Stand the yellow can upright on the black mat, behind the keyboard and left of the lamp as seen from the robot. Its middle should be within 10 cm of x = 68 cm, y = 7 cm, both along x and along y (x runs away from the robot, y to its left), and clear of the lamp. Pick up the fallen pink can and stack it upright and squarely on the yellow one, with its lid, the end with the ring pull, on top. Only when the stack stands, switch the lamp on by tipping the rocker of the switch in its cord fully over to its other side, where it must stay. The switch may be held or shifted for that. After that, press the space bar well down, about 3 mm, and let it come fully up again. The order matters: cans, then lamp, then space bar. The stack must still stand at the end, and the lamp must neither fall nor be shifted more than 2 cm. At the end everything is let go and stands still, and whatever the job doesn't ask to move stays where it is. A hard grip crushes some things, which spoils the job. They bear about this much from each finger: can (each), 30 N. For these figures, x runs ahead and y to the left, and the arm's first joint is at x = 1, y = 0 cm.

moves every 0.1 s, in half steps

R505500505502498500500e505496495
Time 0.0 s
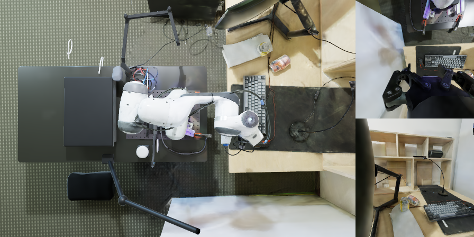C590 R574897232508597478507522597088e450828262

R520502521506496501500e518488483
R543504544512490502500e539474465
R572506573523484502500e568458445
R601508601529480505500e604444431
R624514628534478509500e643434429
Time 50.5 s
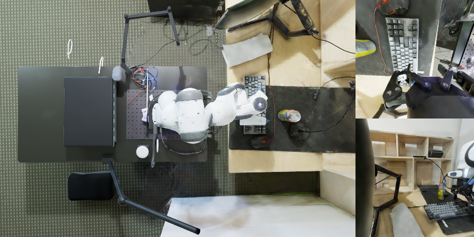C590 R592961270500600499400500499088e509815255

hold
hold
hold
hold
hold
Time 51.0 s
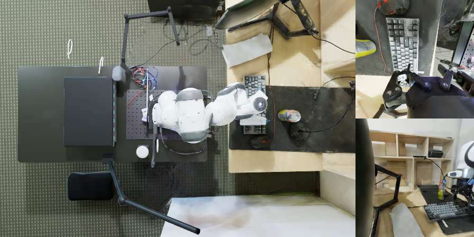C590 R593961270500600499400500499088e510815255

hold
hold
hold
hold
hold
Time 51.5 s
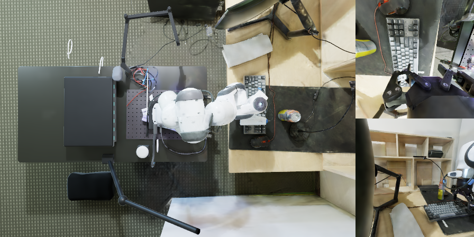C590 R593961270500600499400500499088e510815255

hold
hold
hold
hold
hold
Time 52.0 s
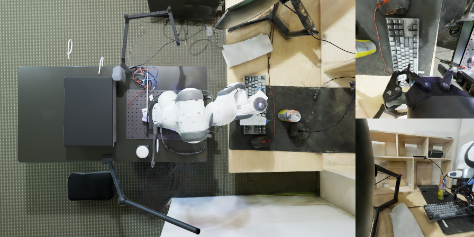C590 R593961270500600499400500500088e510815255

done
